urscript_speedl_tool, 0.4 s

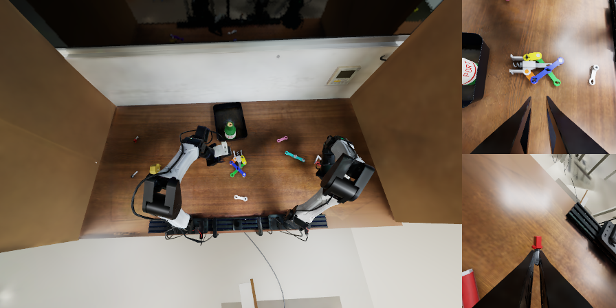R 478 835 169, 22 78 -58, -71 -28 -64, 8. L -53 795 284, 57 82 2, 15 -8 -99, 22. Camera 910, -1 93 37, 100 1 0

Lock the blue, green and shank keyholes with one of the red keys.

speedl(in_tool([-0.020, 0.028, -0.012, 0.08, -0.11, -0.19]), a=5) # right
rq_move(255) # right
speedl(in_tool([-0.014, 0.082, -0.075, 0.05, 0.12, -0.20]), a=5) # left
rq_move(195) # left
